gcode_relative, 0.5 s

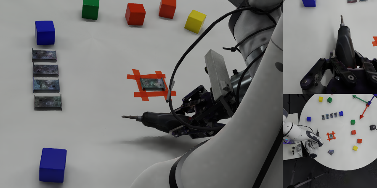R 387 -106 49, 12 67 -73, 99 -17 0, 43. Camera -121 205 701, 65 -27 -71, -19 -96 20

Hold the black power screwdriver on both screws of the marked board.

G91 G1 X0.2 Y0.0 Z-21.6 A0.0 B0.0 C0.0 S3.6
